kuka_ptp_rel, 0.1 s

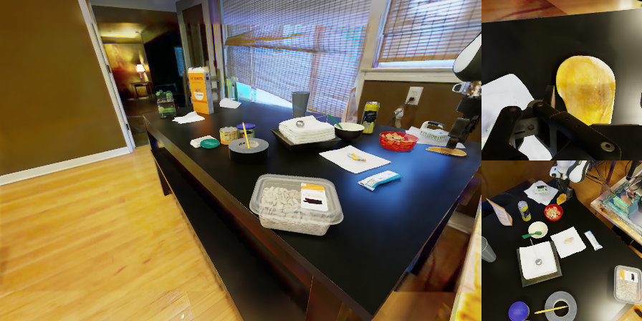R joints -80 31 11 -132 -13 161 -49, 201 -469 35, 1 2 -100, 15 99 2, 88. Camera 167 504 330, 71 -54 -45, -62 -78 -5

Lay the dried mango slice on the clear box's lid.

PTP_REL {A1 0.08, A2 0.52, A3 -0.09, A4 0.33, A5 0.10, A6 0.00, A7 -0.12}
GRIP(87.6)
